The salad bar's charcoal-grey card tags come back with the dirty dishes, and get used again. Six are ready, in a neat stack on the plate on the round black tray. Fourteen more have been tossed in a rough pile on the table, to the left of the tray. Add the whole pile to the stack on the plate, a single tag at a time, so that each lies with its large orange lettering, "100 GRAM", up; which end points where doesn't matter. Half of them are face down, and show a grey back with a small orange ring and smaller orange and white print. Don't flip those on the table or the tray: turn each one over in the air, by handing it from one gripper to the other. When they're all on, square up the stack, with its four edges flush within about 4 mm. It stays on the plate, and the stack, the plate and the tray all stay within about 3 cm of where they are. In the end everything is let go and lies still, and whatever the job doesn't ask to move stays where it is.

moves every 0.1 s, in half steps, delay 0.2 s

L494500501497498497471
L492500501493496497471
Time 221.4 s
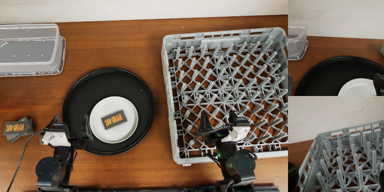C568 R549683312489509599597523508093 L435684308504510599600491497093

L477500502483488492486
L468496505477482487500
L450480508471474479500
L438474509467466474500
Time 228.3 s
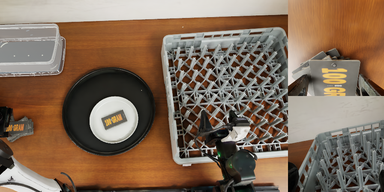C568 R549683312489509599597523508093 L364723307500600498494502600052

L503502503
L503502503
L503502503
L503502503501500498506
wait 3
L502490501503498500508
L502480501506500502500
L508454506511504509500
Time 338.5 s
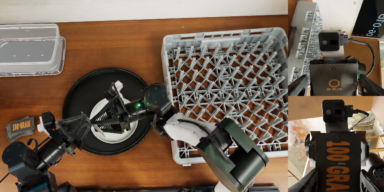C568 R456668295407495463500599487048 L452667300568509573501401511060

R503508528510510500500 L448498520498466506500
R494512539522516502500 L425500542485454503500
R482518557539522503500 L401494559478446505500
R473526571551526500500 L385482566476442511500
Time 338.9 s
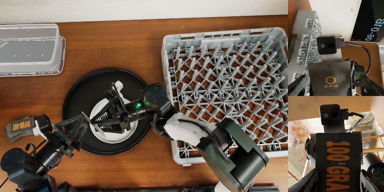C568 R455669296407496464501599488048 L447669301558512581500401514060

R470538579565528499500 L377492563469444513500
R467548582575528496500 L373500559466444516500
R469560580580524493500 L369510551464448520500
R472568575583520487500 L367516544462450521500
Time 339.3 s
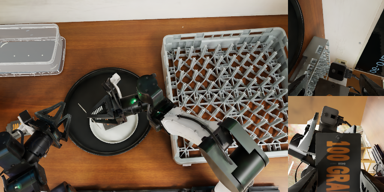C568 R451672305404506474503599511048 L431670311535531588494407535060

R479570568585512481500 L364526534460454521500
R483572563587506478500 L366532526456458523500
R488574557590498475500 L368538517453462524500
R491578549589492472500 L369540510453466524500
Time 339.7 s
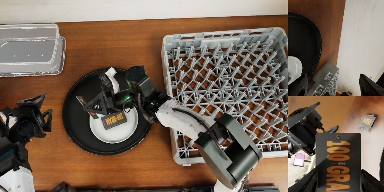C568 R447681314404524485515588544048 L413678317515556581488419558060

R499582540586484467500 L372546499451470525500
R502580532584476465500 L374548493450472524500
R507578523581468463500 L379554484446478523500
R513578518579462463500 L380558480444480522500
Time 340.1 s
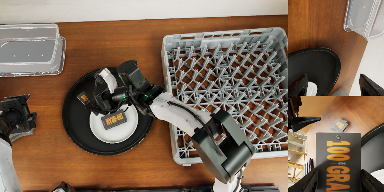C568 R447690320411544492524562574048 L396689318502579561482440578060

R518576512573454461500 L382560471444484522500
R524576509568450460500 L382562464442486520500
R527570504564444462500 L386562462447490518500
R532568498560440461500 L392560465451494517500
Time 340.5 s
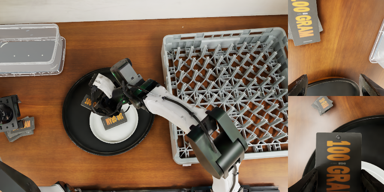C568 R450699321423564493516530594048 L381702315496595532479468592060

R536566493553436463500 L410556471460496511500
R538566492547432464500 L424552480468496508500
R538564492538436466500 L449544484479496504500
R536560490530440470500 L467542486484496500500
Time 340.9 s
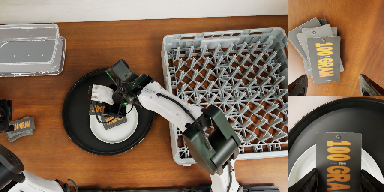C568 R456706319440580490491505599048 L369714312494599508478490597060

R529562490519452474500 L479534485488496498500
R524566489509462479500 L482528488490496500500
R517568488501476483500 L492522494494496498500
R516566487494486485500 L504518501497496495500
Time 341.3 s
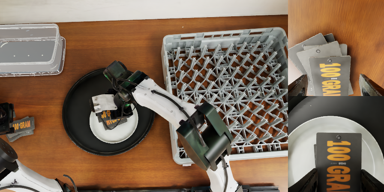C568 R461712318454588487466496594048 L368722310498600501478499598060

R513554487493492487500 L502514501498496496500
R510544488493494489500 L499510502
R507532488493496492500 L496506502
R507528488492496494500 L497502500
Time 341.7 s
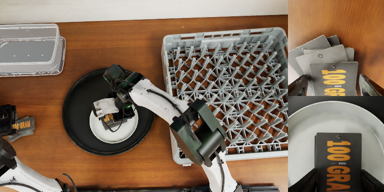C568 R462718317459590485462498592048 L369724309500600498478502598060

R507528488494496495500 L497504500
R507526488492498494500 L497504500
R507528488492498494500 L496504499
R507528488492498494500 L496502499
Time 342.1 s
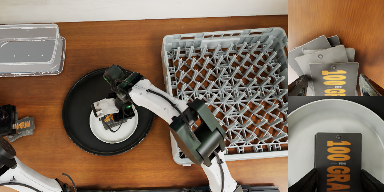C568 R462718318459590485461498592048 L369724309500600498478502598060

R504522488494498495500
R502512491
R499504494
R501502496
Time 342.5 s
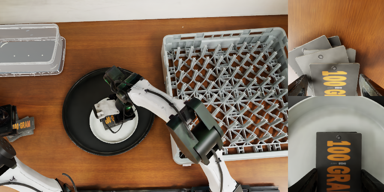C568 R463721316461590482461501592048 L369724309500600498477502597060

hold
hold
R501502498498500499518 L499500502498500499486
R501502498498500499518 L499500502498500499486
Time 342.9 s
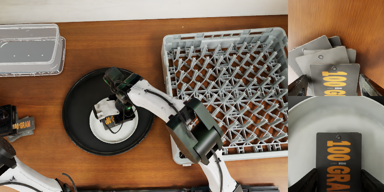C568 R463721316461590482460501592049 L369725309500600498476502597060

R498500499500500500510 L499500502500500500493
hold
hold
hold
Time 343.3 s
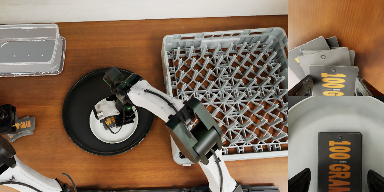C568 R463722316462591482460502592066 L368724310501600498476502597049

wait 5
R499488502502500501513 L501490498502500501500
R499480502503500505513 L501480498503500505500
R500452503508500509506 L506454502510506510500
R502424501513502513500 L511426506516510515500
R526386500513514516500 L542416534519542518500
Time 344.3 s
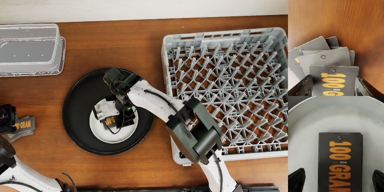C568 R463722316462591482460502592078 L369724309501600498476502597049

R549366496512526517500 L575420563516574518500
R580368487506540518500 L612444575509604515500
R604378486502552517500 L626462571504616514500
R620398479496562517500 L630470556501622514500
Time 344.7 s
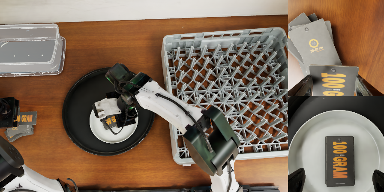C568 R467703314453588491467492594078 L379713319493599508505492600049

R624410471492568519500 L632470550503624515500
R629432458488572521500 L634472541504626514500
R631448449488576524500 L634472534504626514500
R617474448487570523500 L636476523504626514500
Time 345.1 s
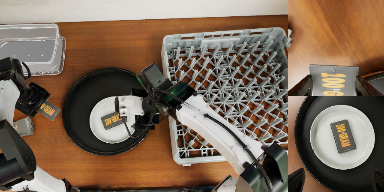C568 R487686308444582508499490599078 L402711328495599511563494577049

R600492452487566523500 L638478514506626515500
R572508468486552517500 L638480504506628515500
R553516479487540513500 L636482497506628515500
R532518492489528507500 L634484487507626513500
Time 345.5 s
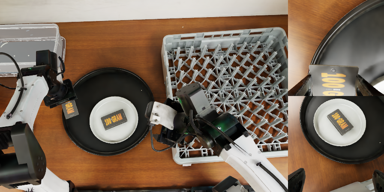C568 R503681299438575523530495595078 L426710332499599512597498523049

R523516498492518504500 L633486479507626513500
R516512503496512502500 L628490469508624512500
R513512503497510500500 L621492464507620511500
R512512502499508502500 L604496461505608509500
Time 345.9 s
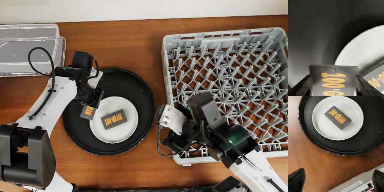C568 R506681298438574526539500592078 L449711329502599511591503459049

R512512502500508500500 L590500462504598508500
R509508502 L565514465499578507500
R506504502 L546528465494564508500
R505502504 L521542474490542510500
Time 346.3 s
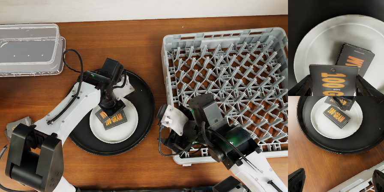C568 R507682298438574527541501591078 L466711323504599510559506419049

R505502504 L506548477487524510500
R503502503 L498540483489514507500
L497530487491508505500
L498520490495508503500
